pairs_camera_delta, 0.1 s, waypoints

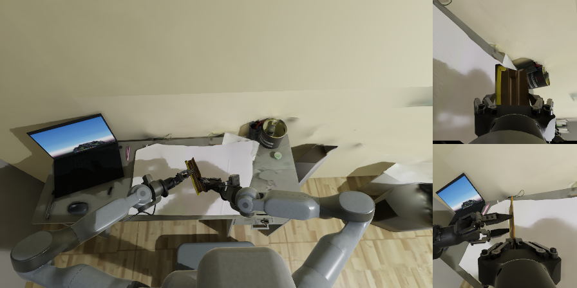R -82 165 1099, -67 -16 72, 74 -13 66, 5. L -114 134 1119, 66 -29 69, 55 -44 -71, 76. Camera 1194, 0 -49 -87

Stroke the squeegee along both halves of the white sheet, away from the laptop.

R: position x=+0 y=+1 z=+0 rotation rx=+0.2 ry=+0.1 rz=-0.4 grip=-5 | L: position x=-1 y=+1 z=+1 rotation rx=-0.1 ry=-0.1 rz=-0.2 grip=+13
